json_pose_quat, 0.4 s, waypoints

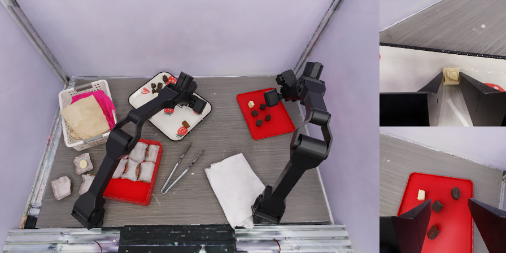R 473 -423 132, 60 20 -78, 36 -93 4, 50. L 526 -63 19, 51 -37 -78, -59 -81 -1, 18. Camera -115 -48 920, 48 0 -88, -1 -100 0
{"right": {"position": [0.473, -0.423, 0.132], "rotation": [0.041, -0.925, -0.181, -0.330], "gripper": 0.050}, "left": {"position": [0.526, -0.063, 0.019], "rotation": [0.100, 0.896, -0.293, 0.317], "gripper": 0.018}}

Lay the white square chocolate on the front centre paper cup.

{"right": {"rotation": [0.041, -0.925, -0.181, -0.331]}, "left": {"position": [0.524, -0.061, 0.039], "rotation": [0.100, 0.897, -0.292, 0.315], "gripper": 0.012}}
